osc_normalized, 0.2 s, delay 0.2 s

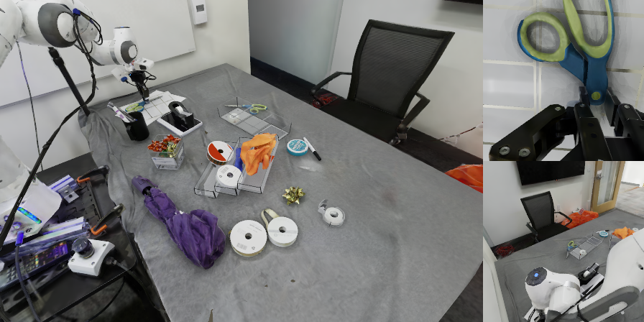R 499 546 18, -2 -1 -100, -1 100 -1, 21. Camera 269 -714 629, 39 62 -68, 82 -57 -6

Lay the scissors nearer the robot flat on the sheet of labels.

[0.002, 0.000, 0.001, -0.001, -0.006, -0.004, 0.99]
